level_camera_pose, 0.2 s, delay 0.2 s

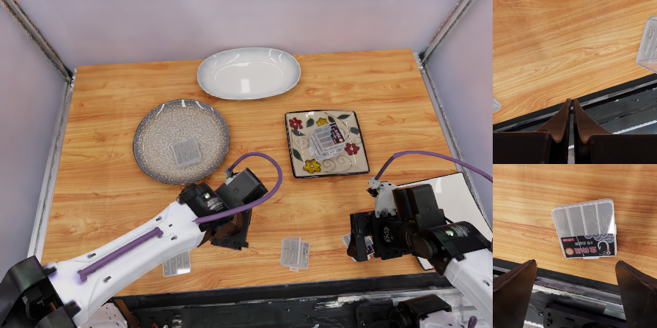R 284 740 116, -23 94 25, 97 19 18, 83. L -17 707 120, 20 97 10, 96 -18 -19, 0. Camera 795, 0 91 40, 100 0 0
R571685279477594525597519518083 L496677280520597510596482481000

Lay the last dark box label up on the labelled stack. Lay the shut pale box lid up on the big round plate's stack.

R570685284485594530594504534087 L480676277513598517599487495040
